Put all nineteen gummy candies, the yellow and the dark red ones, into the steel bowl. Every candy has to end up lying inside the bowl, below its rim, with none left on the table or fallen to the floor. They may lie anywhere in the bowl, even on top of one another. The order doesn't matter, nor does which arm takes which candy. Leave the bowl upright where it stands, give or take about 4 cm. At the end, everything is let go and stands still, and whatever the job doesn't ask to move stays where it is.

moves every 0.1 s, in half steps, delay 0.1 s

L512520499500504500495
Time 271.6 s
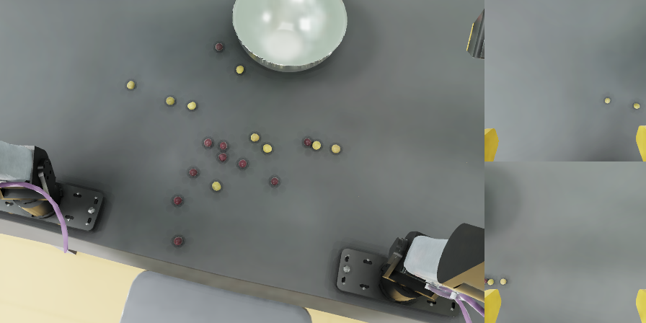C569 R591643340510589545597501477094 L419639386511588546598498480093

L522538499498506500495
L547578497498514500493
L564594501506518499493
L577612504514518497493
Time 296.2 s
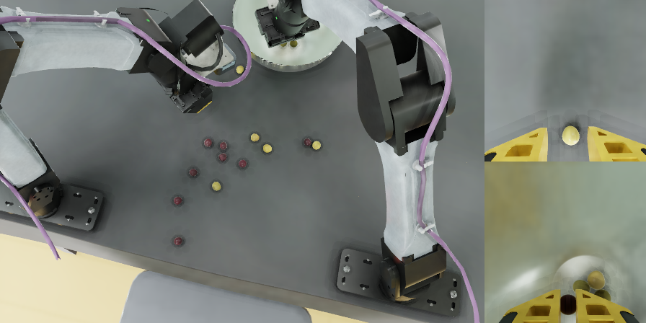C569 R519709389488595529594502533006 L482707366524595518561499421023

R499482502504500501518 L492522485494502508500
R499482502504500501512 L490532484490500511500
R499482504 L488536486490500511500
R499484504 L487534489490498511500
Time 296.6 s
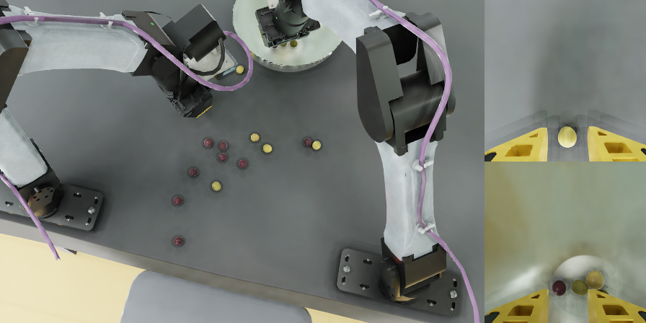C569 R519709389488595529594501533024 L481711364521597515561499420023

R499482504 L487530491492498510500
R502472501505498503500 L490528492492498508500
R506460501507498504500 L487530491492498508500
R515434494514494505500 L487532491492498510495
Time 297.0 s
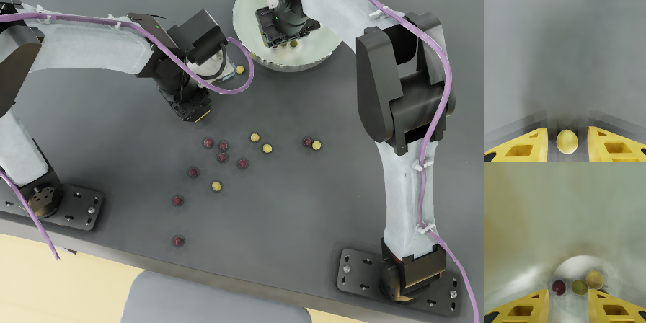C569 R519709389489595529594501533024 L480713364519597513561499420023

R522408488518492506500 L487532491490498511495
R531384474522488507500 L487530491492498510493
R535372465526484506500 L488528493492498510493
R534380444526478504500 L487516499497498505493
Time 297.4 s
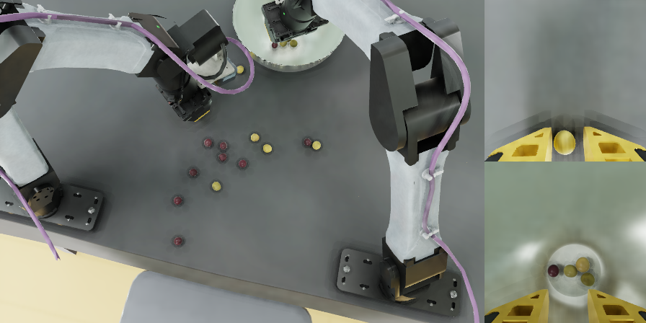C569 R523697387487593535594500535024 L481713363520597512560498420014

R531394433526474504500 L486502501499496502494
R526412422525470502500 L494466518506492492495
R523422418525466502500 L504432532514490482495
R515440418525464502500 L520390557522488474495
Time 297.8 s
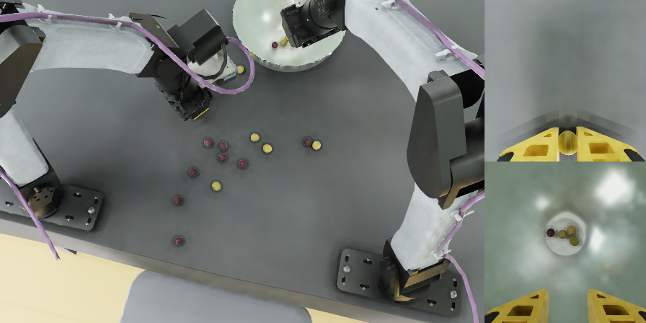C569 R530685375485590541589495545024 L481712364521597513560498420007

R511452419525462502500 L537356575527486467495
R505476419523460501500 L559346590527486467495
R498494418518458500500 L571346596525488469506
R489514422514456499500 L582378591518490479500
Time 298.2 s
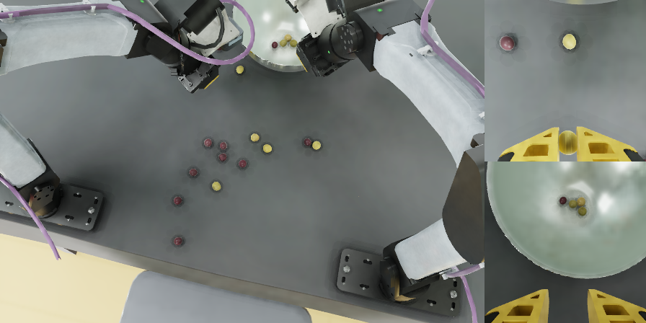C569 R535683360481588543581490557024 L491691376537589528563498423007

R482526426512454497500 L588414588508492490500
R471538431508454498500 L598482579499494502500
R465544434503454497500 L601526568492496510500
R464548447500458498500 L602560553489498513500
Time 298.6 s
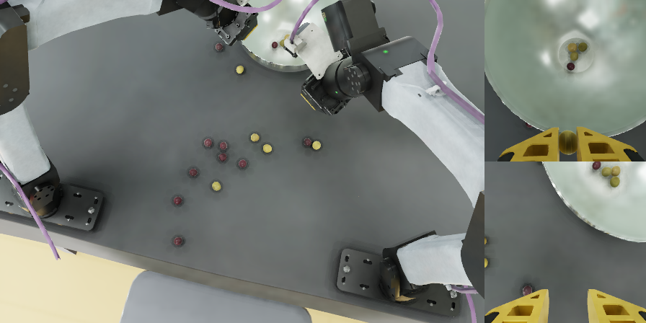C569 R535691348479591536569488572024 L508683390542585532563498423007

R466552455496462499500 L605574542489500513500
R469552466494468499500 L594578530488500511500
R474560471487474499500 L584580525490498511500
R482566476485482499500 L558564517492496508500
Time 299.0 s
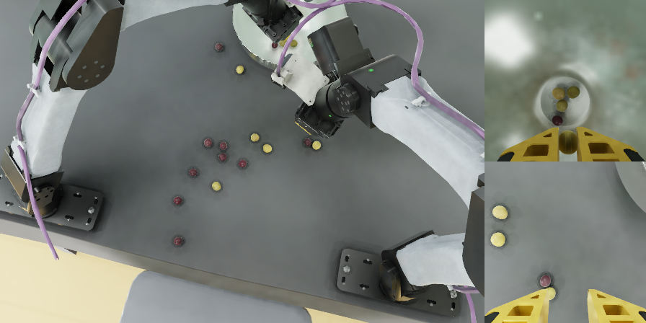C569 R534699342480594527558489581024 L526698396538589526560498420007

R488566476483486498500 L538548513494496508500
R489552480486490501500 L514524507495494505500
R487540482490490502500 L504508507497492503500
R486524487495492505500 L497500505497492503500
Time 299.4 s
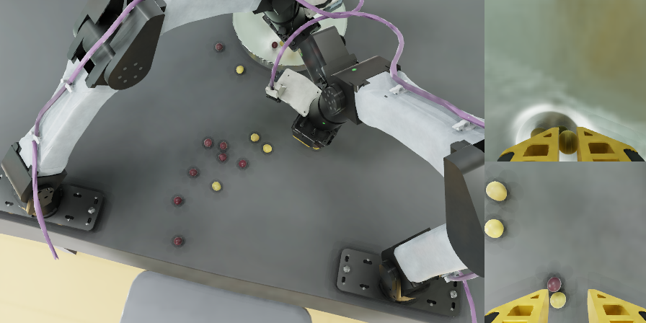C569 R534707340484597518556494583024 L532706397536590523559498419007

R485514489498492507500 L497498505499492502500
R485512489500492508500 L497498505499492502500
R485510489500492508500 L497498505499492502500
R485508489500492508500 L497498505499492502500
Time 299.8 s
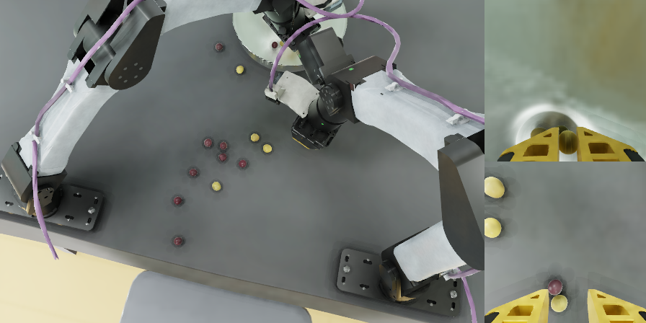C569 R534707340484597517556495583024 L532706397536590523559498419007

R486510487500492508500 L497498505499492502500
R489508488499492506500 L499498504499494502500
R492502494499494504500
R494496499
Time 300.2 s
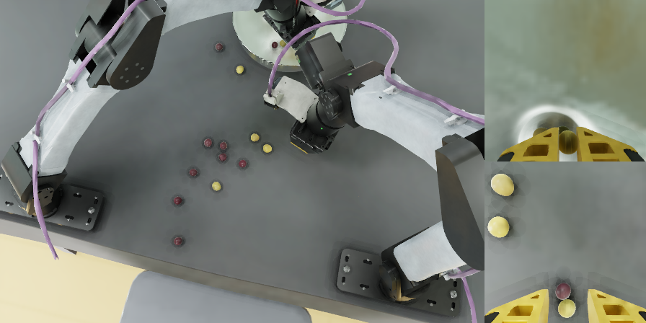C569 R533709338481597515554497584024 L532705398534591524561498421007

R496496501 L498504499
R499496502
R500496502
R500496502
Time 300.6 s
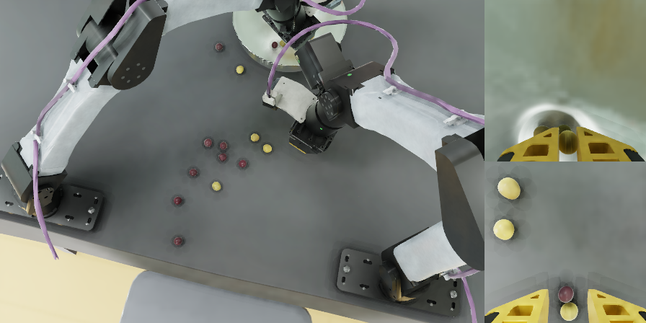C569 R532709339480597515553497585024 L531706398533591524562498421007

hold
R500496502
R500496502
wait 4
R504508501498502499500 L502488501501500498517
R509520502493504496500 L503480503503500495517
R512530497490504494500 L502480501503500495511
R513538493486504493500 L502480501
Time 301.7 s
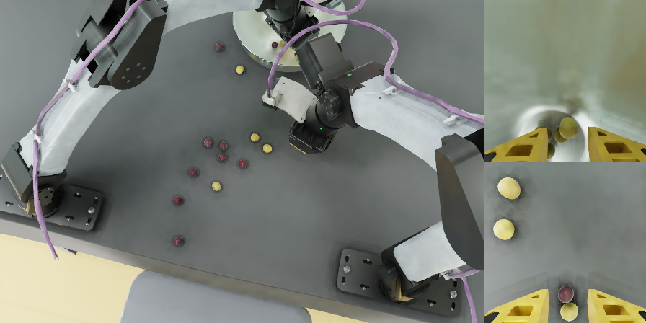C569 R533710338481597514553498585024 L531706398533591524562498421023

R513540493486504493500 L502482501
R510540491486502493500 L502480501
R510536491486502493500 L501468504504502493500
R511534493488502493500 L498452507505502488500
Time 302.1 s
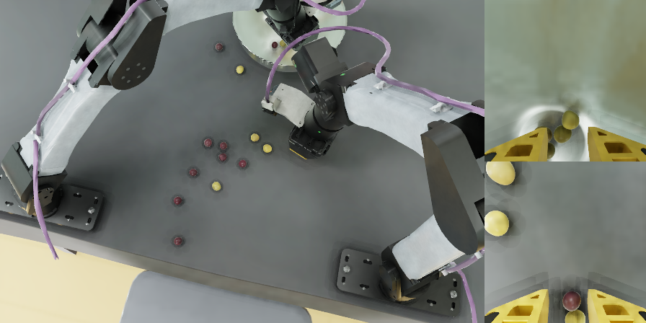C569 R533714336484598508553502585024 L531706398533591524562498421023

R509526496491502496495 L492424508509504479500
R509522496493502496495 L488394509513506470500
R509520496493502496493 L482362511519512458500
R507518496493502498493 L480340517524516449500
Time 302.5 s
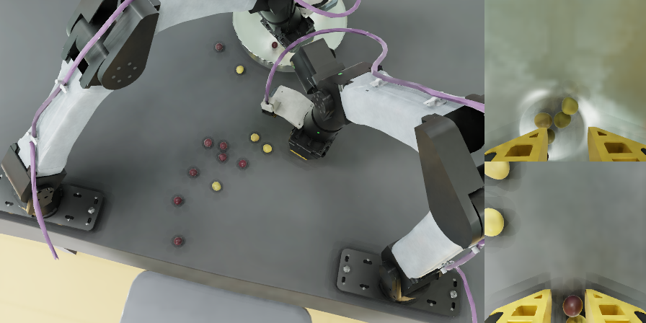C569 R534715337484598508553502585018 L528700396538589525561496421023

R505504497498502500493 L465344517529518443500
R505488497502502501494 L457356511531522443500
R499452511516506508495 L448376505536524444500
R494414526529508516495 L441388502539526443500
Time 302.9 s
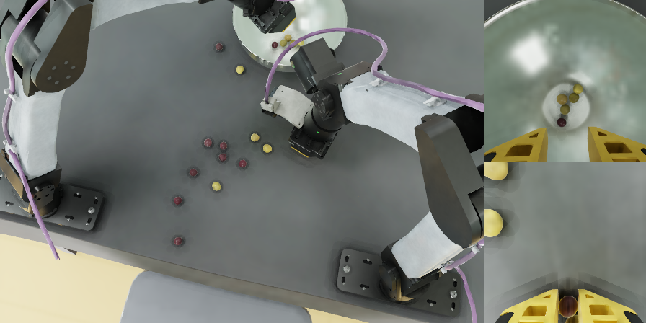C569 R533714337483598509553501585007 L518684396556577530555492417023

R491380548538516521495 L432402500542526446500
R491368562539524523495 L428410499547524447500
R490374585532534523495 L429426497550524451500
R494380600526542520506 L428442493551524455500
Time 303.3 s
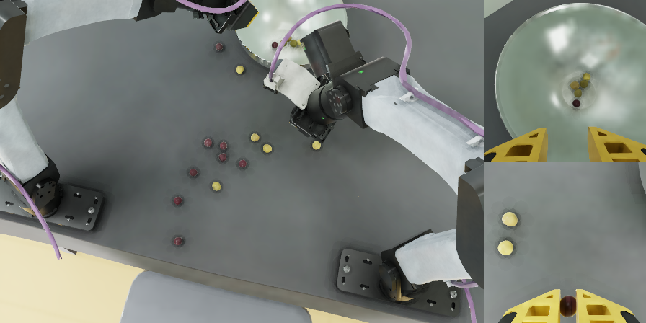C569 R529695347473591532559489580007 L502679395571561535549493413023

R498414616513550518500 L433466494548522461500
R499448628501554514500 L436484493546522468500
R501512636488556509500 L444502491541520473500
R504552635479556505500 L452514489536520479500
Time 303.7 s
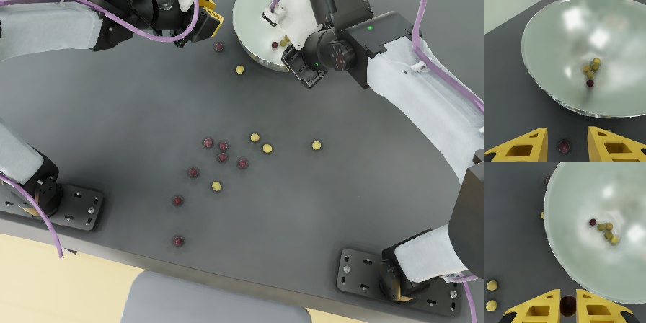C569 R524682367470584545575491566007 L489685393578550538545498411023

R505582629476554502500 L465520490529520483500
R506594624478552501500 L475532492523518486500
R508602607479548499500 L490544494514518490500
R510606592479544499500 L501550494507518494500
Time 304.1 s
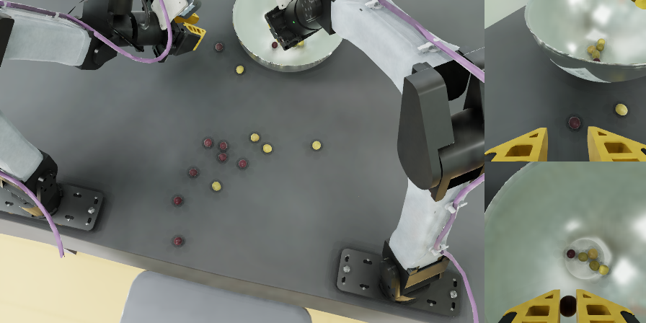C569 R520694386478589540587500549007 L483694392581546536541500409023

R514590567483536498500 L516540498505516495500
R516574548487528497500 L523532503503516495500
R521552526490522494500 L529516507505514495500
R521538518492516494500 L532500513509514494500
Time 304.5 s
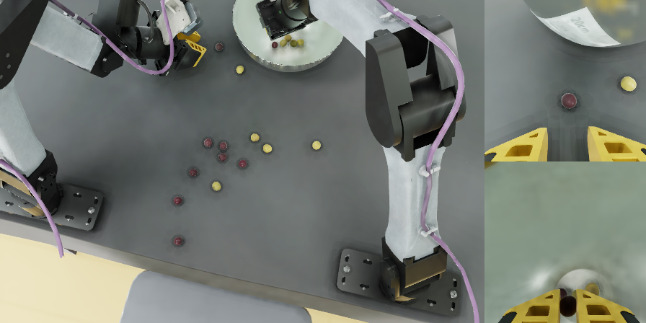C569 R518705393481591537592503539007 L484706392580551530538495408023

R523530511494512493500 L527484510512512491500
R522528507494510493500 L521478503512512491500
R524530504494510493500 L514478499512510491500
R524530504494510493500 L514476499512510491500
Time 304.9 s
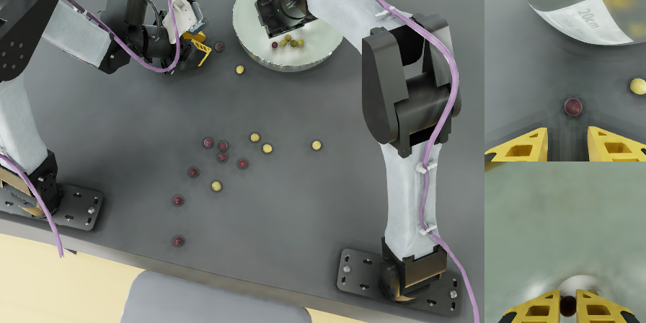C569 R518705394482591537593504538007 L486707394581551530537495407023

R524530506494510493500 L512476499510510491500
R524528506494510493500 L512478499510510491500
R520526505497508495500 L510480500509508494500
R515516502497506497500 L508484500507506494500
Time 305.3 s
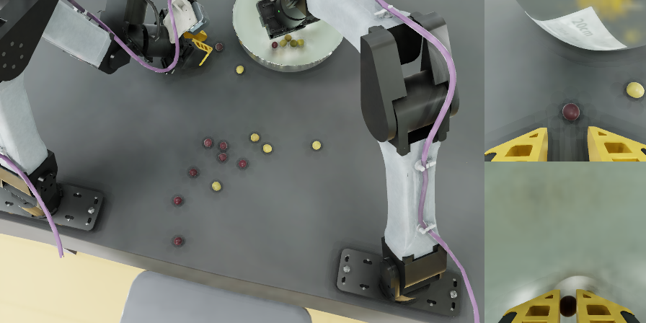C569 R520708394485592535594502535007 L487705393583548529534497406023

R506504501 L504490501505502497500
L502494500
hold
hold
